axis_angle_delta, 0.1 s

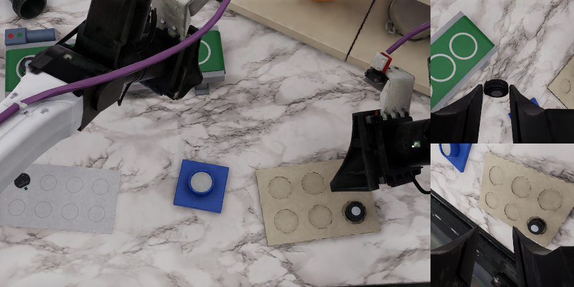R 257 -173 111, 15 62 -77, 35 -76 -55, 44. L 405 58 139, 52 -57 -64, -60 -78 20, 30. Camera 23 18 853, 35 0 -94, 3 -100 1

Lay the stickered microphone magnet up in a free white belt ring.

right position: -1.0 -1.8 -0.8; rotation: -0.91 -0.35 0.20 15.0; gripper: 4.4
left position: 2.4 2.6 -1.9; rotation: 0.52 0.66 0.55 18.1; gripper: 0.0
